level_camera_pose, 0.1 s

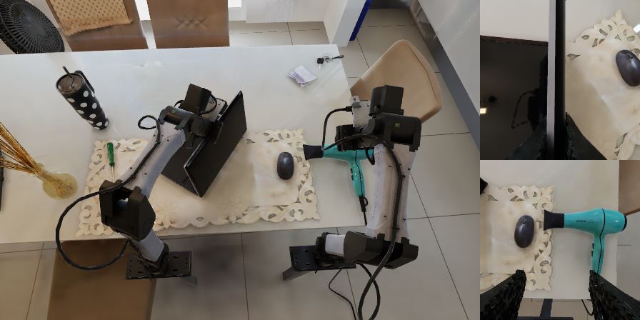R 313 682 415, -2 89 45, 100 0 6, 60. L -71 776 504, 34 84 42, 86 -10 -49, 13. Camera 996, 1 89 45, 100 -1 0
R578671354498589545600500506060 L482694376534584542586490451013

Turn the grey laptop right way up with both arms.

L482690367549583529564489424000
